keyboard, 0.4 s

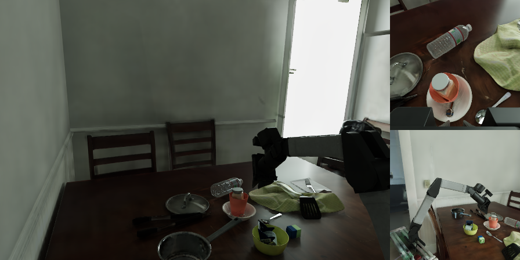R 242 405 889, -16 68 72, 99 14 8, 19. Camera 572, 1 22 98, 100 -3 0

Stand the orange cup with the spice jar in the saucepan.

> d1 f3 w5 e1 x1
